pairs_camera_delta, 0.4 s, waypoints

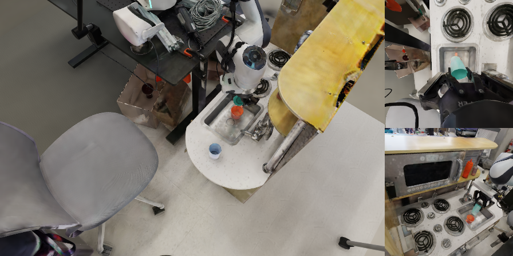R 193 -115 1012, 7 23 97, 78 59 -20, 49. Camera 934, 0 -45 -89

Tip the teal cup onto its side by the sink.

position x=+36 y=-45 z=+24 rotation rx=+18.0 ry=+11.1 rz=-8.6 grip=-40
